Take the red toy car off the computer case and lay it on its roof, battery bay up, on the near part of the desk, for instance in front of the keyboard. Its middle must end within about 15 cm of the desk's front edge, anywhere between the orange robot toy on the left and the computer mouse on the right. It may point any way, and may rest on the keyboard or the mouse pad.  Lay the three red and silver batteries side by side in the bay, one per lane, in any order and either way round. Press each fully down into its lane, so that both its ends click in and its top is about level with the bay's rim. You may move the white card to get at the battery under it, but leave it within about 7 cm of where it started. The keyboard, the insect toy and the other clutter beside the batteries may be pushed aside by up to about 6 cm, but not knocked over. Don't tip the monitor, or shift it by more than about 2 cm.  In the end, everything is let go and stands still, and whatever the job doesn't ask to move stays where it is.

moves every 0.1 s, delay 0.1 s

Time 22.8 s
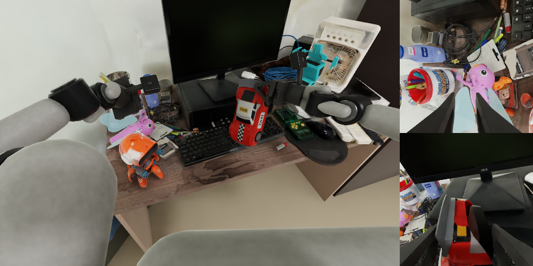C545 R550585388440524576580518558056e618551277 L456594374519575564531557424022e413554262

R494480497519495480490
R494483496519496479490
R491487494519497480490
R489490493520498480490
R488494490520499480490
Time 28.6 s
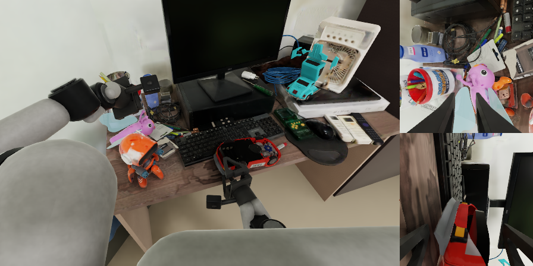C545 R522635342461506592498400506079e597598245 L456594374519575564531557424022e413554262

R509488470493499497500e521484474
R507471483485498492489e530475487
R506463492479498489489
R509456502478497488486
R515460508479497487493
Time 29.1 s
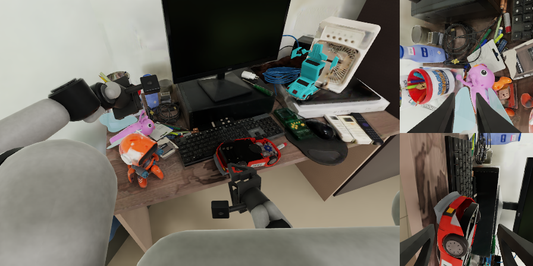C545 R524622333460538584486407535065e610582245 L456594374519575564531557424022e413554262

R531473519479496487490
R547480531477496484494e529396560
R567483546478498482491e521401538
R568486548479497484495e511422520
R565493545480498486492
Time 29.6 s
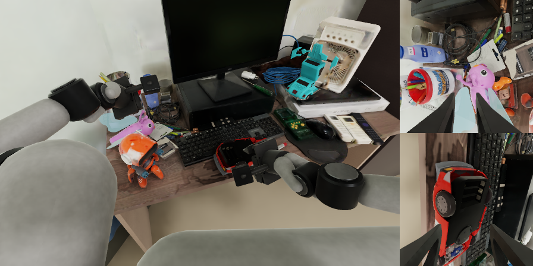C545 R545617345468576557466435568049e622549267 L456594374519575564531557424022e413554262

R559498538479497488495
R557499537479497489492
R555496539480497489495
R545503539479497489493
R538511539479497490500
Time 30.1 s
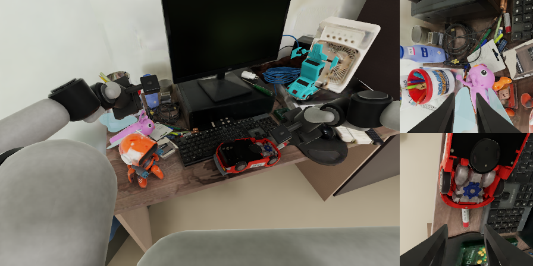C545 R576619363487597520453477585037e618543276 L456594374519575564531557424022e413554262

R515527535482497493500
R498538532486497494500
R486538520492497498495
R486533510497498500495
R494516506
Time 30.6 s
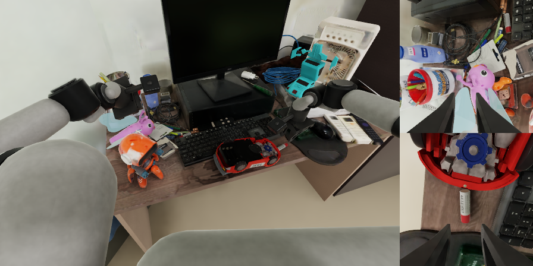C545 R578636374497600496448501585030e606556292 L456594374519575564531557424022e413554262

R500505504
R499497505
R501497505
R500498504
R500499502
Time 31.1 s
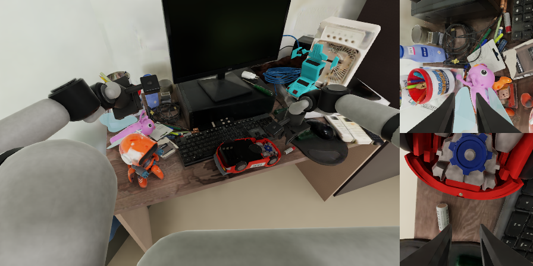C545 R579638374497600496449502586030e604558293 L456594374519575564531557424022e413554262

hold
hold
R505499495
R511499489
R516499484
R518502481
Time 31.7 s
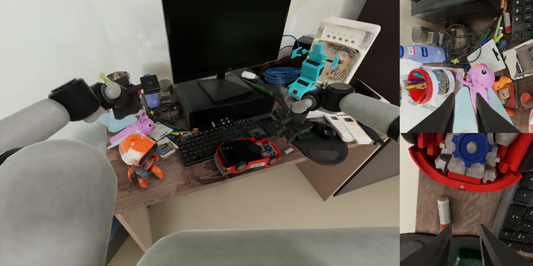C545 R583635373497600499448499586030e606557291 L456594374519575564531557424022e413554262

R510505485
R504505492
R499503496
R498503496
R498503496
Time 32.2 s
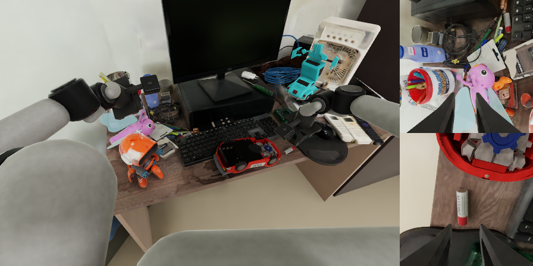C545 R586636370497600498449500586030e609555288 L456594374519575564531557424022e413554262

R498503496
R498502497
R499501498
hold
hold
hold
